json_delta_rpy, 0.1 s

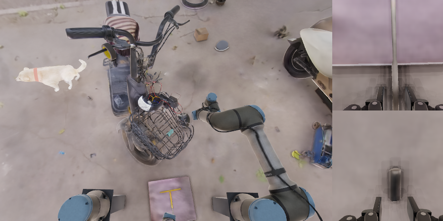R 741 -312 45, 0 0 -100, -99 -13 0, 37. L -172 -50 22, 28 3 -96, 13 -99 0, 32. Camera 77 21 1467, 43 1 -90, 2 -100 0

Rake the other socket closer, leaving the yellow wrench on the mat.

{"right": {"grip": 0.42}, "left": {"position": {"x": 0.0, "y": -0.5, "z": -0.5}, "rotation": {"roll": 0.3, "pitch": 0.1, "yaw": 0.1}, "grip": 0.00}}
